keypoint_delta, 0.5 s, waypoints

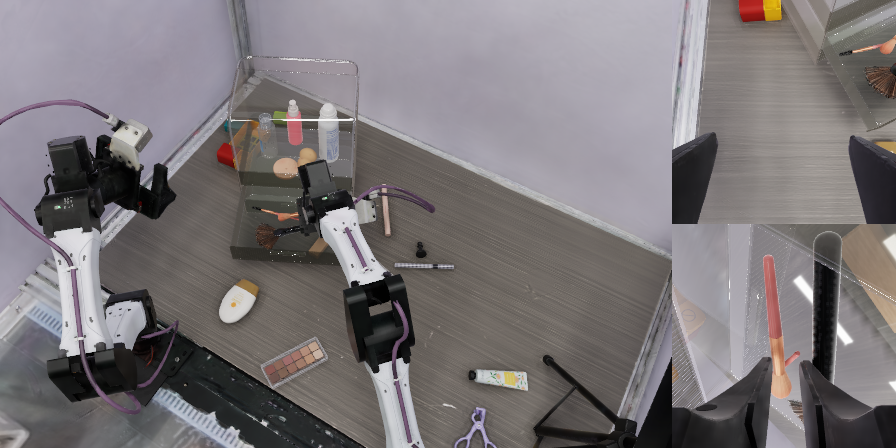R -65 1130 755, -5 84 54, 14 54 -83, 20. L -342 940 701, 44 50 75, 86 1 -51, 89. Camera 1215, 0 84 54, 100 0 0

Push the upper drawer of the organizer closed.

R503421469473468543505528459 L500500500496500502504500498
